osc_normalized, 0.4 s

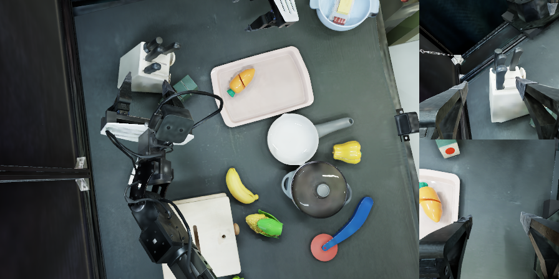R 32 -278 106, 61 8 -79, 20 -98 6, 60. L 236 -134 196, -10 -96 -25, -83 22 -52, 60. Camera 152 42 776, -2 -10 -99, -99 15 0

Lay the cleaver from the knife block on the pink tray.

[0.000, 0.000, 0.000, 0.000, 0.000, 0.000, -1.00, -0.003, -0.085, -0.043, 0.000, 0.000, 0.000, -1.00]
